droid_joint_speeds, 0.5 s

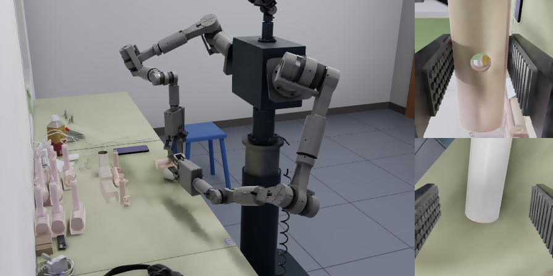R joints -28 76 24 -111 65 95 -36, 308 -158 107, 0 0 -100, 70 71 0, 60. L joints 65 79 -21 -85 -23 -24 82, 359 -19 140, 18 -98 0, 0 0 -100, 35. Torso joints 102. Base. Camera 767 1599 846, -30 -89 -34, -95 32 0

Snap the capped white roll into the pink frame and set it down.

[0.00, -0.01, -0.08, 0.03, -0.03, -0.07, 0.11, 0.18, 0.00, 0.00, 0.00, 0.00, 0.00, 0.00, 0.00, 0.69, 0.000, 0.000, 0.000, 0.000]
